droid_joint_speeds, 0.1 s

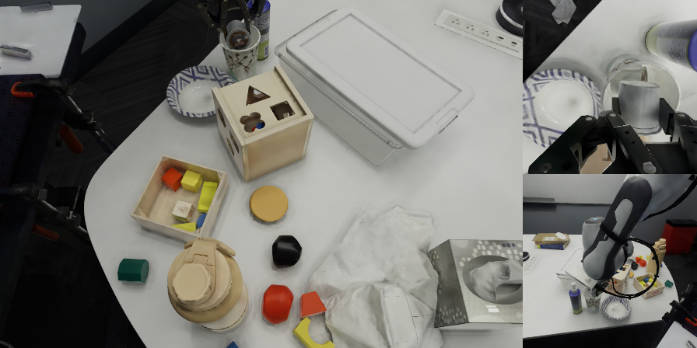R joints 45 40 -15 -121 22 162 90, 510 259 128, 6 0 -100, 98 19 6, 43. Camera 530 -327 612, 2 46 -89, 100 -6 0

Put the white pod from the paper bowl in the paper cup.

[-0.04, -0.01, 0.04, 0.00, -0.04, 0.02, 0.02, 0.28]
